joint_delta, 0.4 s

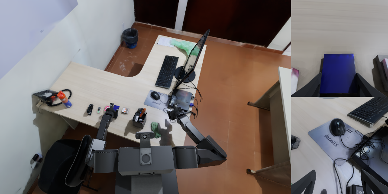R joints -12 46 30 -112 -45 -12 36, 448 -221 133, 78 36 -51, 42 -91 0, 67. L joints 16 -24 -14 79 27 -9 -33, 532 255 14, 79 -24 -57, -29 -96 0, 49. Camera -189 3 1321, 54 -2 -84, -4 -100 -1

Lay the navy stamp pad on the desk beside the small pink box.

R500498500500500500500501 L499502500502498500500463
